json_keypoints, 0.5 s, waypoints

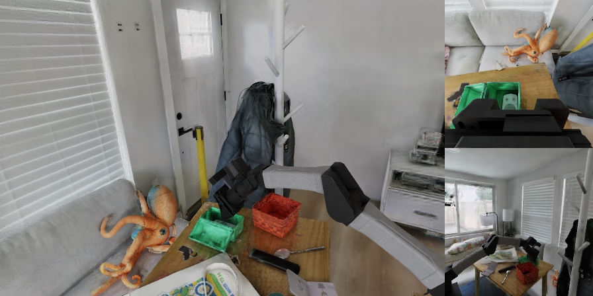R 637 -104 36, 70 -1 -71, -1 -100 0, 25. Camera 215 578 623, 49 -79 -36, -86 -50 -6
{"arm": {"points": [552.4, -102.8, 121.7, 637.0, -81.6, 36.3, 636.4, -126.1, 36.2]}}

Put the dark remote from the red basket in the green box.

{"arm": {"points": [535.5, -107.6, 202.6, 628.3, -85.7, 126.2, 627.8, -132.1, 126.3]}}
